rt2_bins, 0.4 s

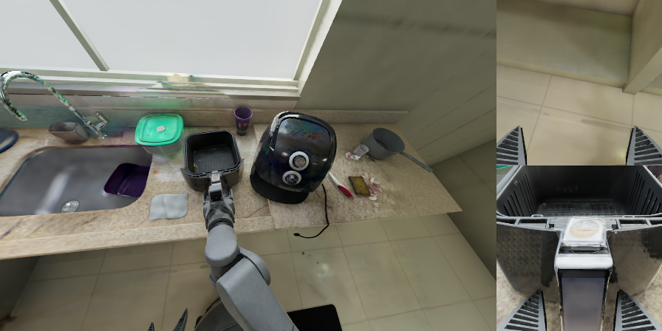R 822 -65 19, 71 -5 -70, -6 -100 0, 83. L 427 225 -235, 48 -1 -88, 1 -100 2, 119. Base. Camera 595 -68 625, 45 -23 -86, -29 -95 10

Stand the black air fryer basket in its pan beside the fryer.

0 127 128 131 130 129 126 77 128 128 128 128 128 128 2 128 128 128
